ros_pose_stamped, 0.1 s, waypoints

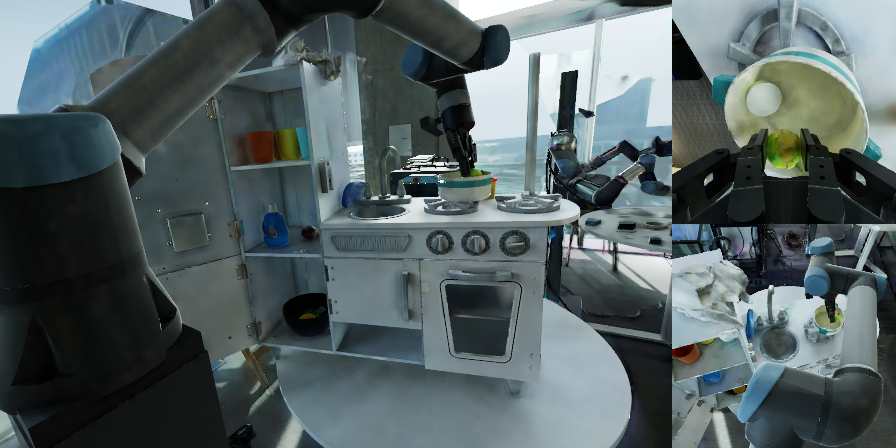R 753 -150 545, -31 -27 -91, 95 -10 -29, 28. Camera -83 -371 646, 77 59 -24, 58 -81 -10
pose: {position: {x: 0.7526, y: -0.1503, z: 0.5446}, orientation: {x: -0.713, y: -0.670, z: 0.207, w: 0.008}}
gripper: {position: 0.0282}

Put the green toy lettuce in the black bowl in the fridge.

pose: {position: {x: 0.7486, y: -0.1430, z: 0.5969}, orientation: {x: -0.756, y: -0.631, z: 0.175, w: 0.009}}
gripper: {position: 0.0003}
